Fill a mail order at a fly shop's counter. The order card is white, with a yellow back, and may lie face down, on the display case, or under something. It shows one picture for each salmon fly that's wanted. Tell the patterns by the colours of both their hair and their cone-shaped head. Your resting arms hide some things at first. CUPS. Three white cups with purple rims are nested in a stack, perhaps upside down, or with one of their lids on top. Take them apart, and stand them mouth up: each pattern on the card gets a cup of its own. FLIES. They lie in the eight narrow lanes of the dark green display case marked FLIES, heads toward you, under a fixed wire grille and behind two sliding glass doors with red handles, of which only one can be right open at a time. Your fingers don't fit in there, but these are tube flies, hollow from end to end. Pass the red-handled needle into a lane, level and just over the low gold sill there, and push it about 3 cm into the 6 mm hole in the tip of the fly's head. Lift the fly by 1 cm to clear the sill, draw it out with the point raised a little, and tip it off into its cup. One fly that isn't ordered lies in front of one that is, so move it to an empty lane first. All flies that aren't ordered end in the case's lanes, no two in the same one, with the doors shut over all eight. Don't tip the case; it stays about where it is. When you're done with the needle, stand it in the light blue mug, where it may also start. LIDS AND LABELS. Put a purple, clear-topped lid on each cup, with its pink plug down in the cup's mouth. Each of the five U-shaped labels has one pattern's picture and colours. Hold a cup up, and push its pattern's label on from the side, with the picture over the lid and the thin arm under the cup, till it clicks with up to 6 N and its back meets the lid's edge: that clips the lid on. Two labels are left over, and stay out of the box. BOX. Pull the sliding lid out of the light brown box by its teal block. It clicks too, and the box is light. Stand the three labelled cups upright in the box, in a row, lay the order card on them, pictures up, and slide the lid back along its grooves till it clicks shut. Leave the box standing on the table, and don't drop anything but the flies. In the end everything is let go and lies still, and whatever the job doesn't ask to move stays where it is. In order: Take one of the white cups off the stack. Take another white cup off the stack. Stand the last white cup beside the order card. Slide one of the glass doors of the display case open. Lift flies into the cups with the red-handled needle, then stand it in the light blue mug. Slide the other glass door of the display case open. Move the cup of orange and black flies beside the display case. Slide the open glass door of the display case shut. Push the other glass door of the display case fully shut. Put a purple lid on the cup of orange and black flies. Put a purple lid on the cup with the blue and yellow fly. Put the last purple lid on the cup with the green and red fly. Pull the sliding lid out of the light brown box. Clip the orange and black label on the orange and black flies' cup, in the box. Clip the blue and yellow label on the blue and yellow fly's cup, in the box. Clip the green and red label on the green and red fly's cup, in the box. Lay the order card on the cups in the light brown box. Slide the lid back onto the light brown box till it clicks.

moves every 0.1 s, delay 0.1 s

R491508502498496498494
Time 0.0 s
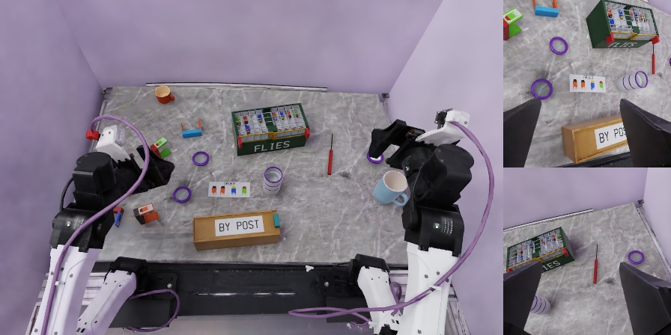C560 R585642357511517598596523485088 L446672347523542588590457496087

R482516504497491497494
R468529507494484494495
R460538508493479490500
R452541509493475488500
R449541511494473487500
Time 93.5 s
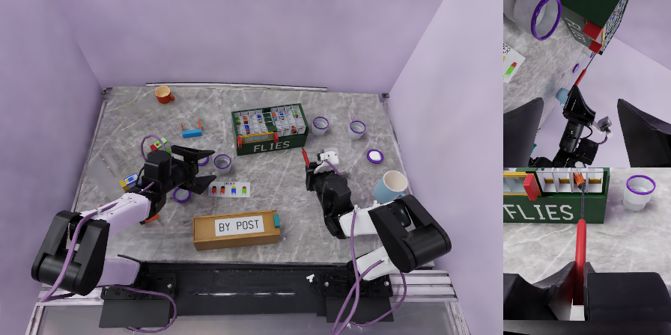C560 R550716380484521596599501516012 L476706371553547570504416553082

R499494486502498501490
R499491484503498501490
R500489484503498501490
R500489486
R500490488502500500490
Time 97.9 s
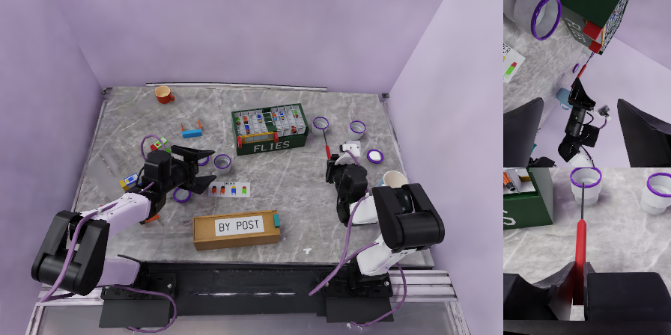C560 R570721389498525597600502501012 L476706371553547570504416553082

R503486516508498500490
R502483515509498500490
R501480514509498500490
R500478514509498500490
R500478513508498500490
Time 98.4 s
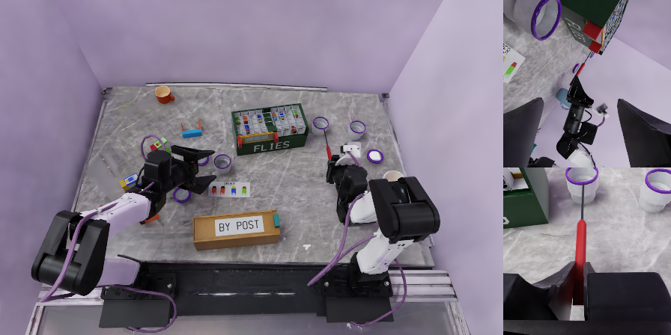C560 R572723390499525597600502501012 L476706371553547570504416553082

R500480512508498499490
R500480512508498499490
R500481511507498499490
R500487507505499500490
R499494503
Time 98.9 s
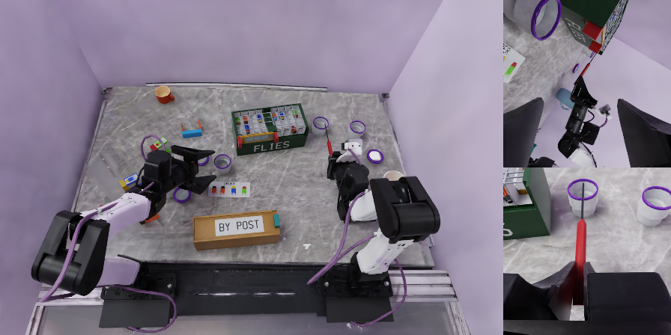C560 R572718393498519598600501502012 L476706371553547570504416553082

R499498500
hold
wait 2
R499497499
R498493498499499500490
R497486497
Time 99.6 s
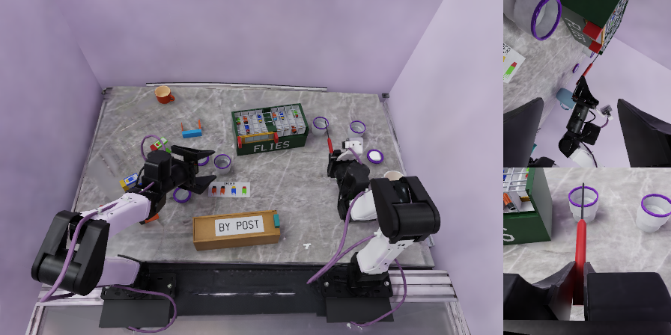C560 R572717393497517598600502502012 L476706371553547570504416553082

R496480496
R495475496498498500490
R495474495497498500490
R492470490495497500490
R489468485493496499490
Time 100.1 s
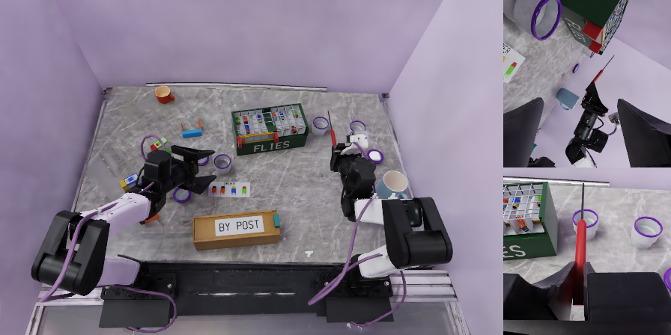C560 R571704392497512599600502503012 L476706371553547570504416553082

R480480475492492499490
R473495466491489499490
R469514460489487499490
R472539463487489498490
R478558467488491498490
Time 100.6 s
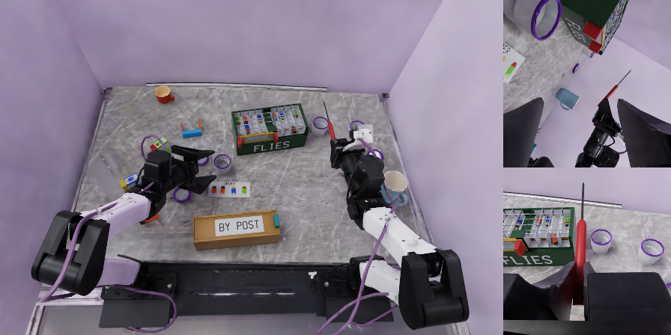C560 R563688383485507599599502515011 L476706371553547570504416553082

R482570472488492498490
R489556480491495498490
R491543487496496499490
R492534493501497500490
R493531494
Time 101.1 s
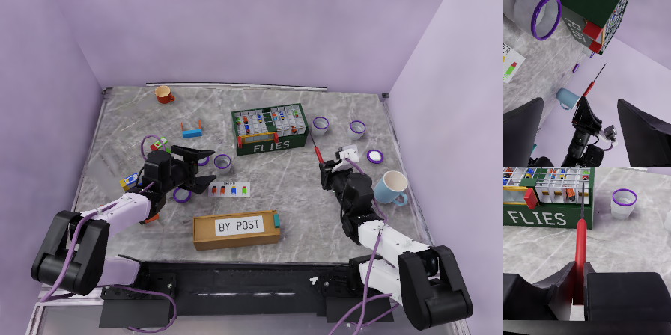C560 R559707376480519596598502520012 L476706371553547570504416553082

R494531493
R495517495505498501490
R495511500505499501490
R495512502503499501490
R494503505503499501490
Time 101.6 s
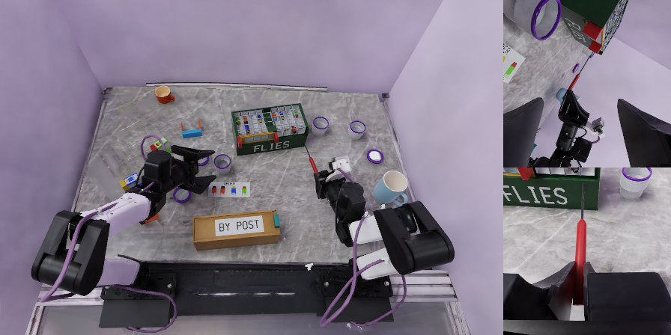C560 R557720375478522595597502523012 L476706371553547570504416553082

R494500507503499501490
R494499507
R494498507
R494499506
R494501505
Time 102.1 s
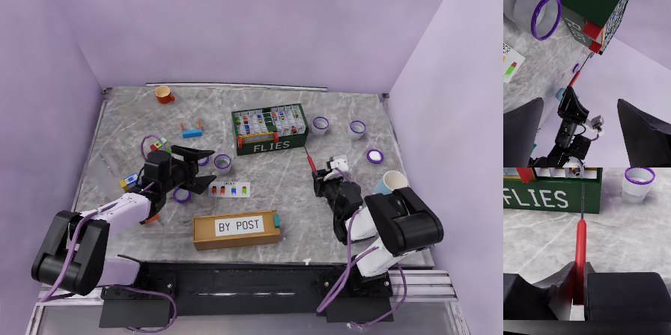C560 R556720378477519596597502523012 L476706371553547570504416553082

R494503505
R495504504
R496503504
R496502503
R496503503
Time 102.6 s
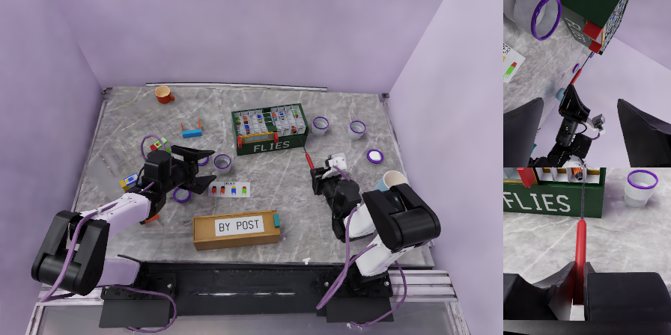C560 R555720379476518595597502524012 L476706371553547570504416553082

R496504502499499499490
R497504502
R497504502
R497504503
R497504503
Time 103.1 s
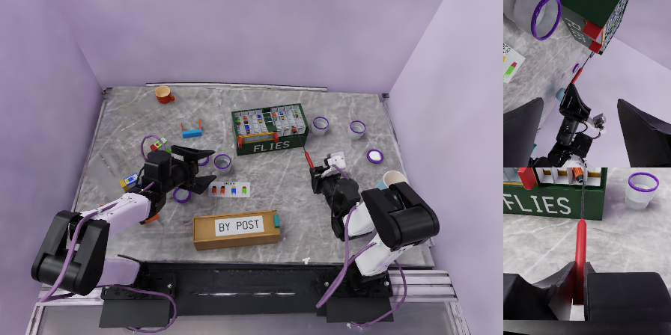C560 R554720380476518595597501524012 L476706371553547570504416553082

R497504503
R497505502
R497506501
R497506500
R497505500
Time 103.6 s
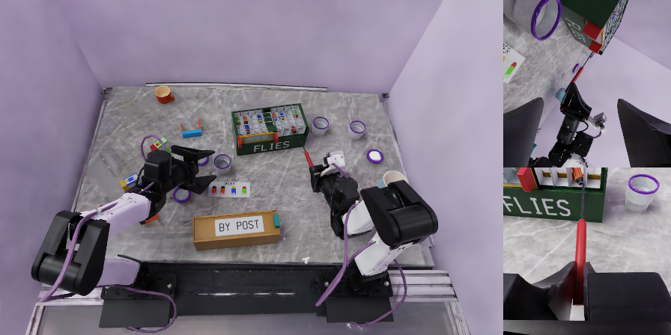C560 R554720381476518595597501524012 L476706371553547570504416553082

R497505500
R498505500
R498505499
R500504499
R500502499
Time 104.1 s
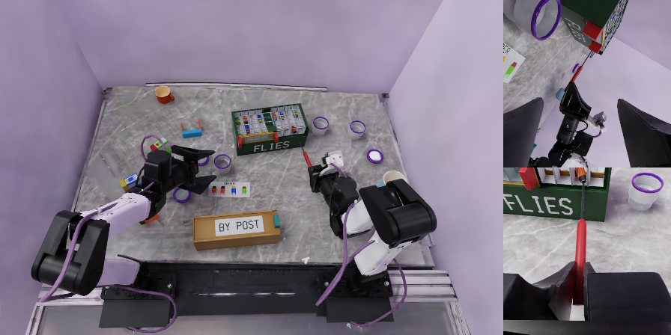C560 R553721381475519595597501525012 L476706371553547570504416553082

hold
R502501500
R502501500
R502501500
R502501500
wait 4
R500501501
hold
hold
R500500502
R500500503
R500500503
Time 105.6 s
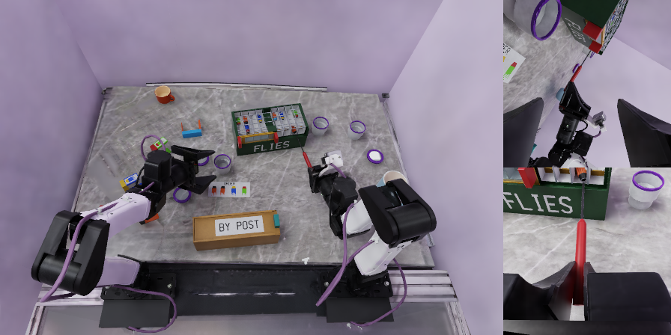C560 R553721381475519595597501525012 L476706371553547570504416553082

R500501502
R499501501
hold
R499500502
R500500502
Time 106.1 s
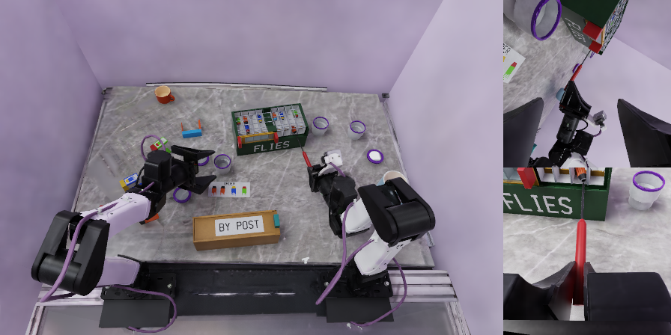C560 R553721382475519595597501525012 L476706371553547570504416553082

R500500502
R499499502
R499499502
R499499502
hold
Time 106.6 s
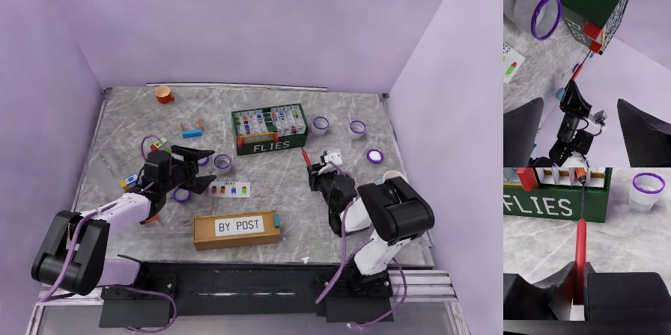C560 R553721383475519595597501525012 L476706371553547570504416553082

R499500501
R499500501
R498500502
R499500502
R499500502
R499500501
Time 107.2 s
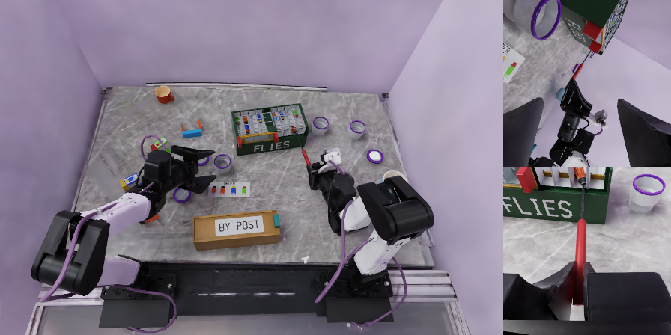C560 R552721384475519595597501525012 L476706371553547570504416553082

hold
R499500501
R499499501500499501490
R498499502
R498499502
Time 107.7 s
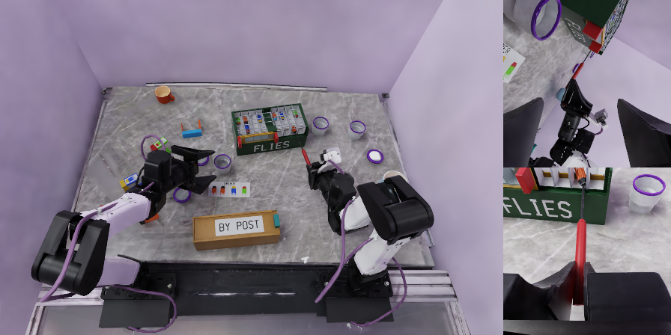C560 R552721384476519595597501525012 L476706371553547570504416553082

R498500501
hold
hold
R498500499
R498500499
R498500499
R498500499
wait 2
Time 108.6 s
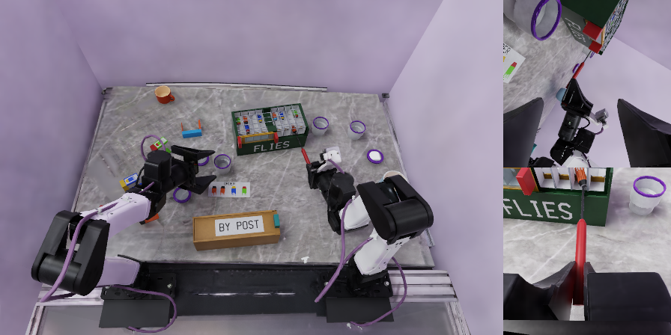C560 R552721384475519595597501525012 L476706371553547570504416553082

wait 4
R500500501
R500499501
R499499501
R499499502501500500490
R499498502
R499498503
R499498503
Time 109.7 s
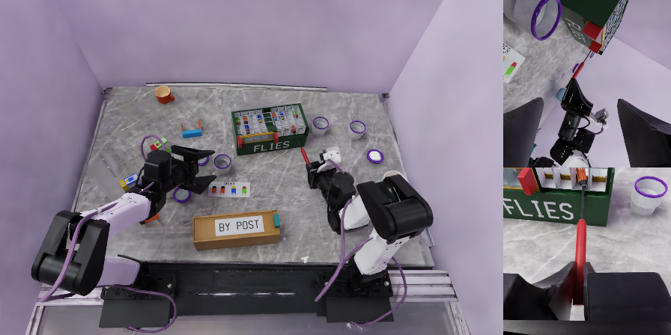C560 R552721384475519595597501526012 L476706371553547570504416553082

R500498503
R500498503
R499498503
R499498503
R499498503
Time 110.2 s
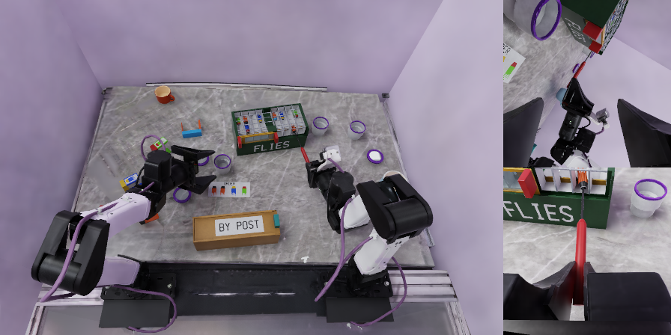C560 R551720385475518595597501526012 L476706371553547570504416553082

R499499503501500500490
R499499503
R499499503
R499499503
R499499503
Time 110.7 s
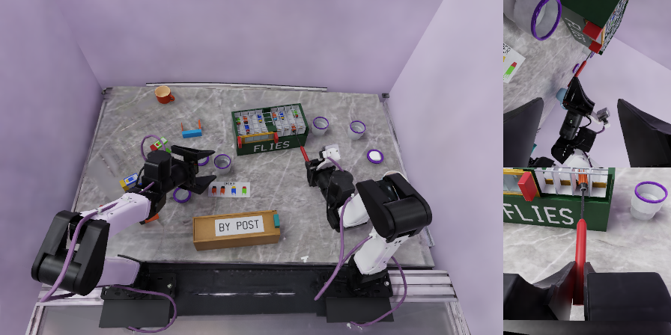C560 R551720386474518595597501526012 L476706371553547570504416553082

R499498504
R499499504
R499499504
R499500504
R499499504
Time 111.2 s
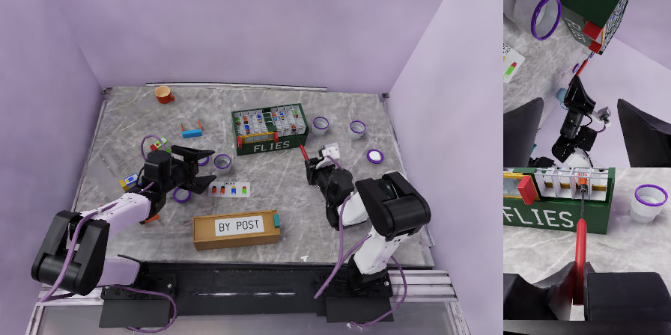C560 R551720387474517595597501526012 L476706371553547570504416553082

R499499504
R499500504
R499501504501500500490
R499502504
R499501503
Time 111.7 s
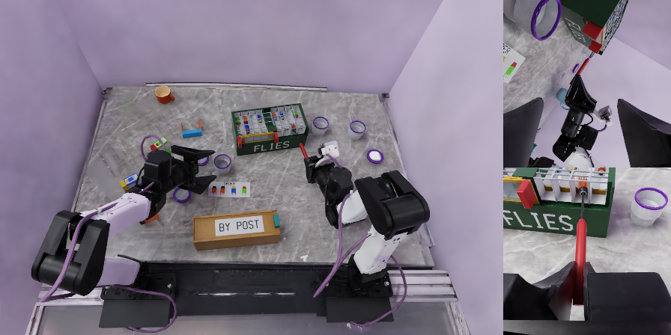C560 R550719389474517595597501526012 L476706371553547570504416553082

R500499502
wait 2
R499499501
hold
R499499502
R499499502
R499499502
R499500502
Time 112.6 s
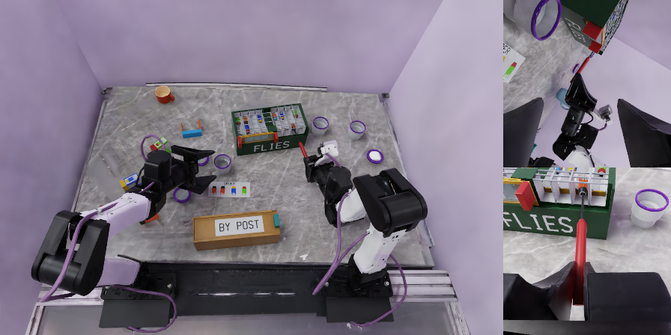C560 R550719390474516595597502526012 L476706371553547570504416553082

R499500503
R499500503
R499500503
R499500503
R499501503
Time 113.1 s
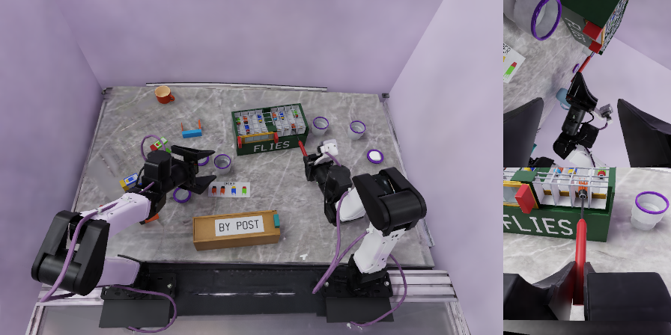C560 R550719391474516595597502526012 L476706371553547570504416553082

R499500503
R499500502
hold
hold
hold
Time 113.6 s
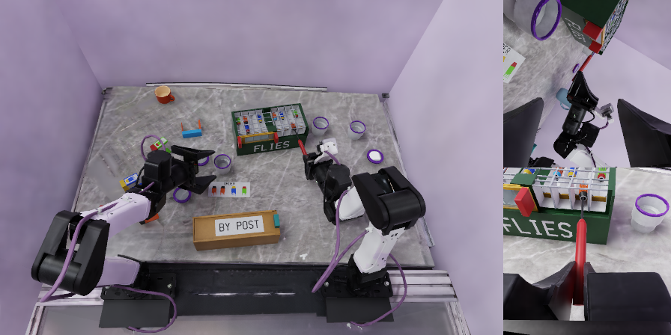C560 R550719392474515595597502526012 L476706371553547570504416553082

hold
hold
hold
hold
hold
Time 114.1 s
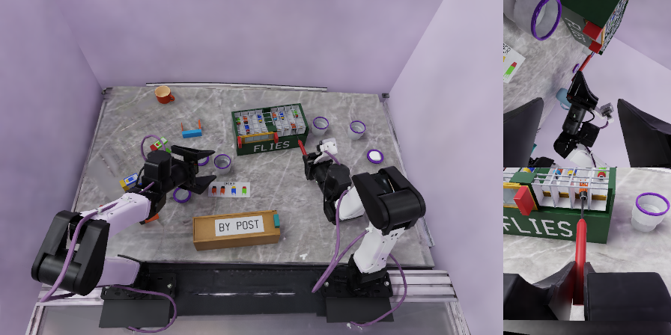C560 R550719392474516595597502526012 L476706371553547570504416553082

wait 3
R500499500
R499497501502500500490
R499496501
R499494501503500501490
R499494501
R500495501
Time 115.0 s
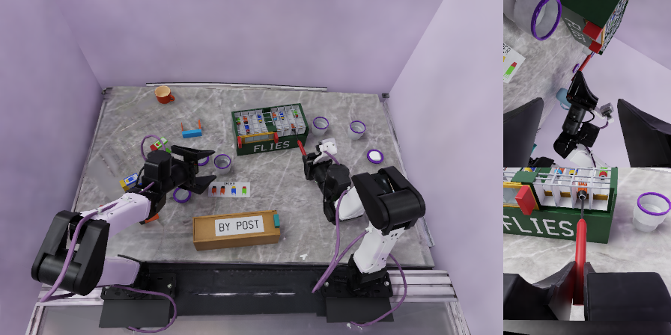C560 R549719392474516595597502526012 L476706371553547570504416553082

R500495501
R501495500
R501495500
R501495500
R501497499
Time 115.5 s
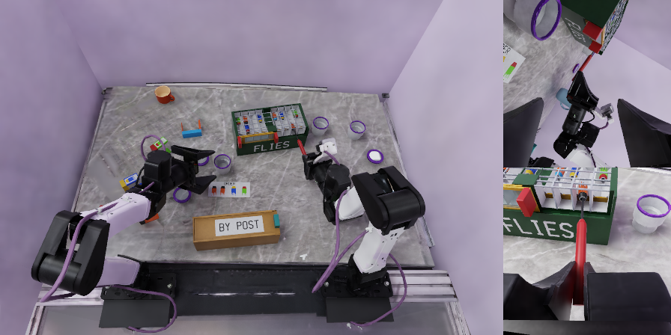C560 R549719392474515595596502526012 L476706371553547570504416553082

R501497499
R501497498
R501499498
R501501497
R501502497
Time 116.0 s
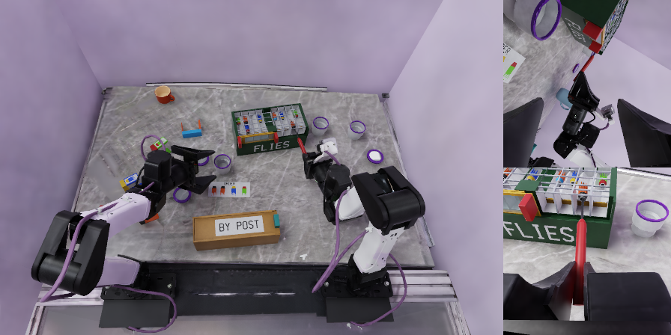C560 R549717392474512596596502526012 L476706371553547570504416553082

R501503496
R501503496
R501501497
hold
hold
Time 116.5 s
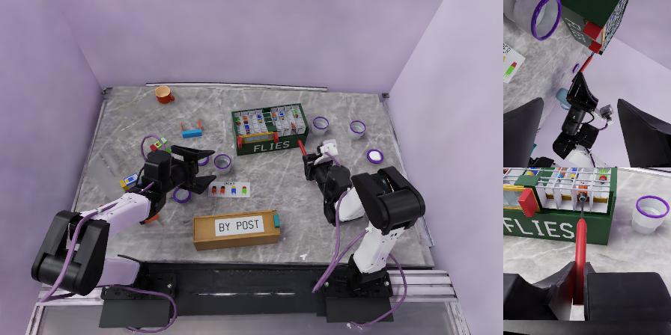C560 R549718391474514596596502526012 L476706371553547570504416553082

hold
R501498499
R501498499
R501498499
R500497500
R500496500
R500497500
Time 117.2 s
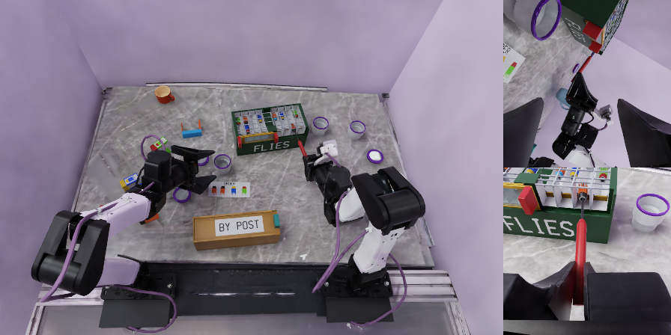C560 R549718391474514596596502526012 L476706371553547570504416553082

R501498499
hold
hold
hold
R500501499
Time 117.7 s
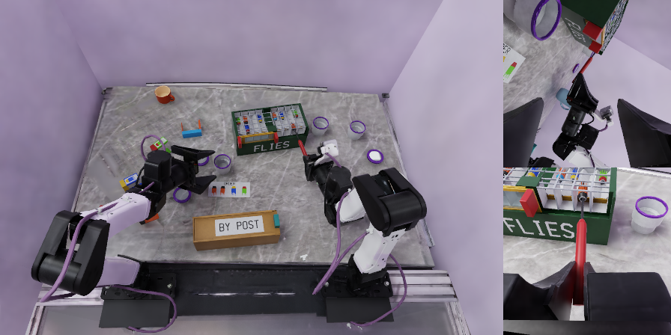C560 R549718390474513596597502526012 L476706371553547570504416553082

hold
R501501498
hold
R500499498
R500498499
R500498499
R500499499
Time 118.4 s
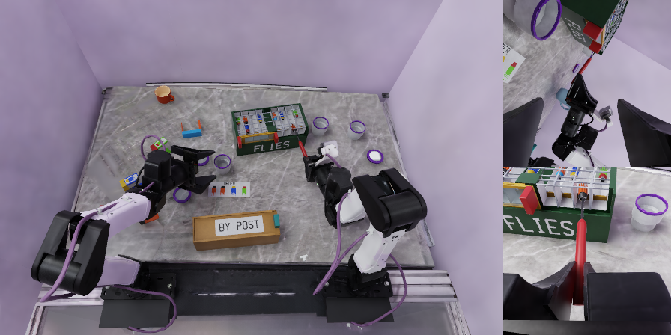C560 R550718390474514596597501526012 L476706371553547570504416553082

hold
hold
hold
hold
hold
R500500499
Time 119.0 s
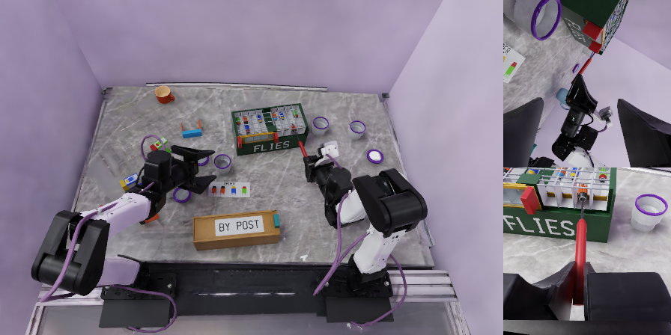C560 R550718389474513596597501526012 L476706371553547570504416553082

hold
R501500498
R501500498
R501499498
R501500498499500500490
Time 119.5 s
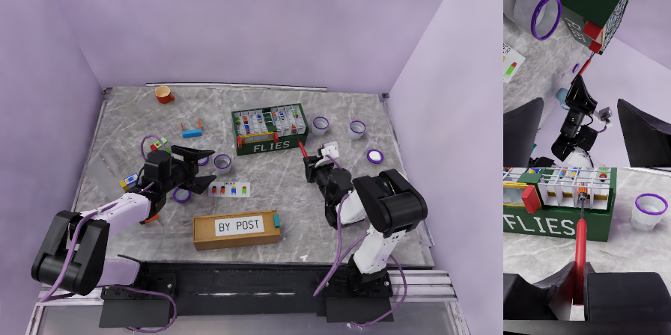C560 R550718389474513596597501526012 L476706371553547570504416553082

R501500498
R501500497
R501503496
R501504496
R501504495
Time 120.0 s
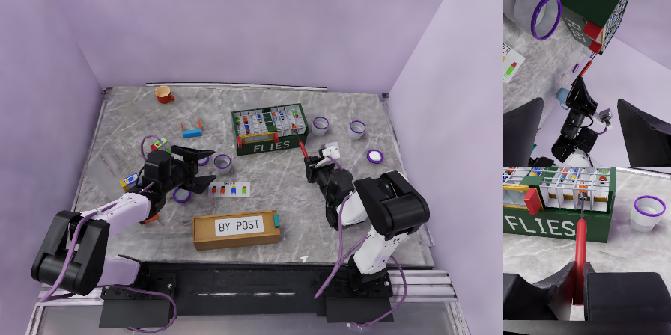C560 R550717388474512596597501526012 L476706371553547570504416553082

R501504495
R501504494
R501504495
R501503495
R501502495
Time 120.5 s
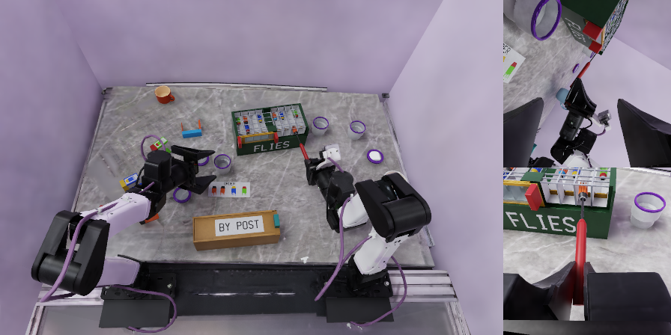C560 R550717386474513596596501526012 L476706371553547570504416553082

R502502495
R502502495498499499490
R501502495
R501502495
R501504494
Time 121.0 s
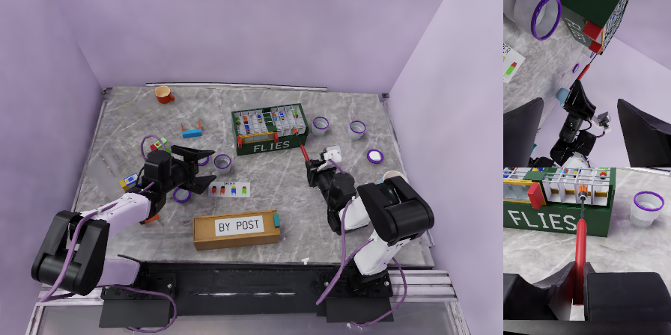C560 R551717385474513596596501526012 L476706371553547570504416553082

R501505494
R501504494
R501505494
R501504495
R501504495
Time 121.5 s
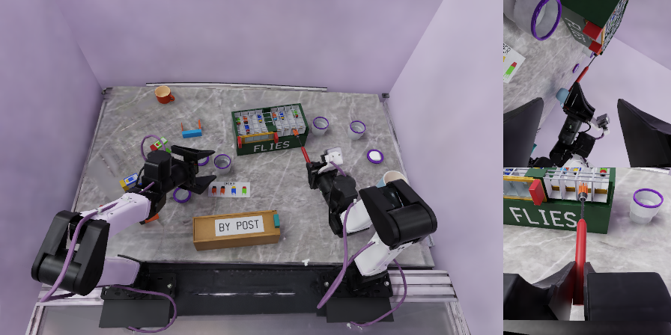C560 R551717382474514596596501526012 L476706371553547570504416553082

R501504495
R501504494
R501504492
R501503491
R501501490
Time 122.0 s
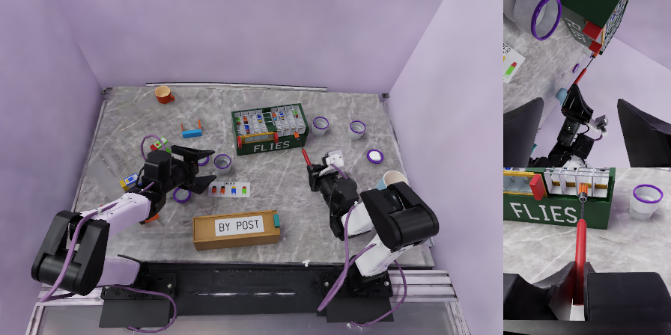C560 R552717380474514595596501526012 L476706371553547570504416553082

R501500490
R501496488
R502494487
R502495487497499499490
R502500487495500499490
